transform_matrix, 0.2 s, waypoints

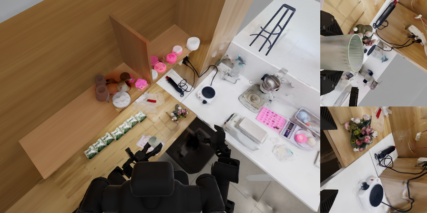R 383 -339 154, 80 23 -56, 28 -96 1, 108. L 297 -23 119, 67 -74 -10, -56 -58 59, 59. Camera 64 -39 1214, 41 0 -91, -2 -100 -1
right matrix: 0.532 0.283 0.798 0.383 0.165 -0.959 0.230 -0.339 0.831 0.009 -0.557 0.154; gripper: 0.108
left matrix: 0.493 -0.556 0.669 0.297 0.341 -0.584 -0.737 -0.023 0.801 0.591 -0.098 0.119; gripper: 0.059

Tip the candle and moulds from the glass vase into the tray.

left matrix: 0.430 -0.583 0.689 0.286 0.275 -0.643 -0.715 -0.005 0.860 0.497 -0.116 0.119; gripper: 0.018
